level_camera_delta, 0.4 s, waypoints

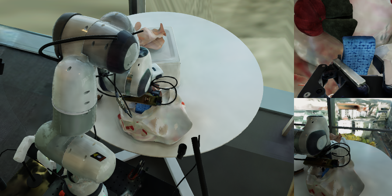R -2 1129 898, 7 99 11, -97 5 24, 68. Camera 1200, 1 77 63, 100 -1 0

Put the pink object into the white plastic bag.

R500498501501500500506
